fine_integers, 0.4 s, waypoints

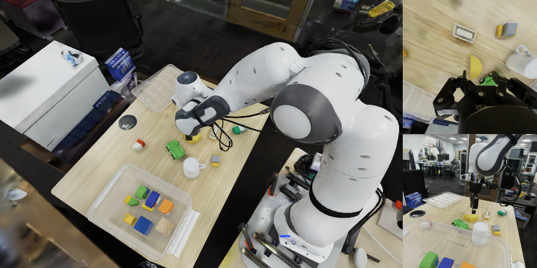R 552 -69 79, -1 1 -100, -53 85 1, 75. Camera 203 311 939, 31 -40 -86, -79 -61 0
55180,-6927,7903,8581,-30102,-153,7515

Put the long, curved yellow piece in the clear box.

56046,-7124,2226,8597,-30227,-35,7564
